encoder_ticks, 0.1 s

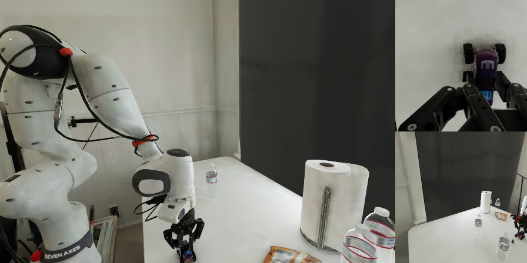R joints -29 -3 10 -164 -1 162 73, 340 -118 41, 0 0 -100, 100 -1 0, 32. Camera 228 -561 533, 37 91 -19, 92 -38 -5
1722,2015,2157,188,2039,3886,2875,32

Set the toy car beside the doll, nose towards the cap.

1717,2018,2159,195,2037,3882,2873,45
